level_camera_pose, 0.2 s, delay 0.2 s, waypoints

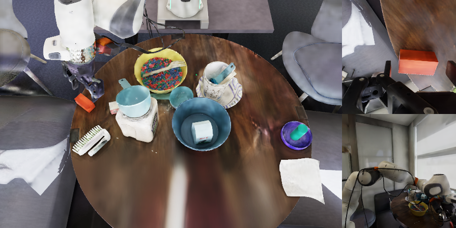R -277 751 450, -17 97 -19, 82 3 -57, 79. Camera 798, 0 89 45, 100 0 0
R431688362483597481582503443079

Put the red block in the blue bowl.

R431689361486597479582500443079
